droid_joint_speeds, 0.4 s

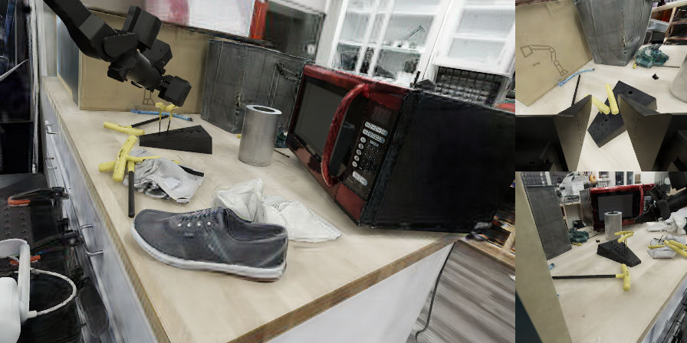R joints 21 87 45 17 -21 4, 388 211 164, 68 63 -38, 60 -77 -20, 35. Camera 79 -591 301, 60 71 -36, 79 -58 18

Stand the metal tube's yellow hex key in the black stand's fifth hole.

[0.04, -0.26, -0.06, -0.16, 0.13, 0.04, 0.54]
